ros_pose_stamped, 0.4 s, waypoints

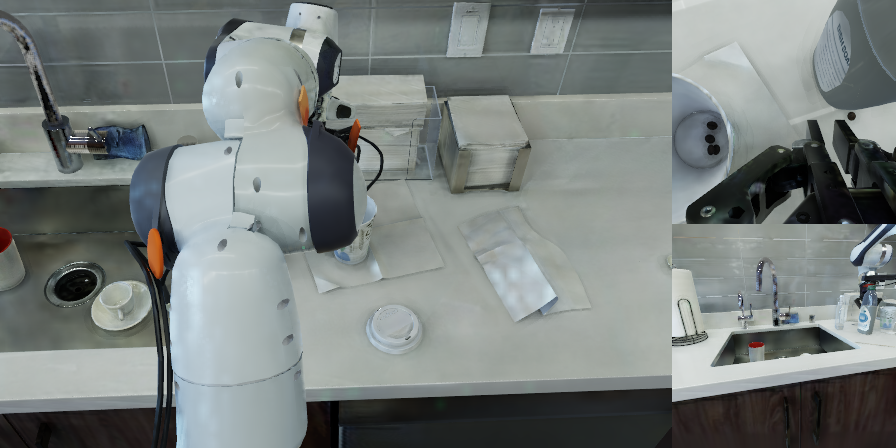R 570 -195 85, -33 25 -91, 58 81 1, 16. Camera -201 -6 862, 66 -23 -72, -33 -94 0
pose: {position: {x: 0.5696, y: -0.1953, z: 0.0848}, orientation: {x: -0.297, y: -0.932, z: -0.070, w: 0.197}}
gripper: {position: 0.0163}

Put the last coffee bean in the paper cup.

pose: {position: {x: 0.5899, y: -0.1578, z: 0.0244}, orientation: {x: -0.310, y: -0.905, z: -0.117, w: 0.266}}
gripper: {position: 0.0168}
